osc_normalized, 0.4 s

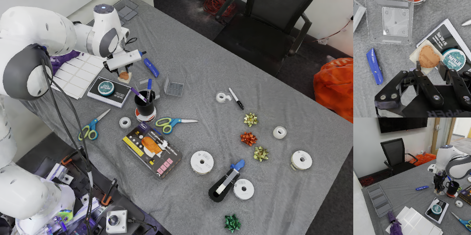R 569 205 138, -2 0 -100, -91 42 2, 41. Camera 193 -443 1052, 35 29 -89, 64 -77 0

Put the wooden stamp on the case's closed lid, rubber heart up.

[-0.189, 0.040, -0.142, 0.005, -0.010, -0.017, 0.98]
